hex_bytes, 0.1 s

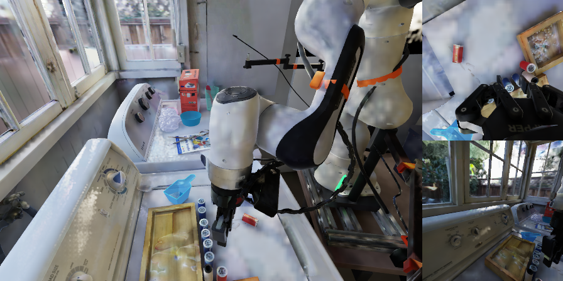R 33 463 302, -3 99 -11, -33 -12 -94, 43. Camera 558, 0 54 84, 100 0 0

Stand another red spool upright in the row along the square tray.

7CE7707FC7F08D2842823
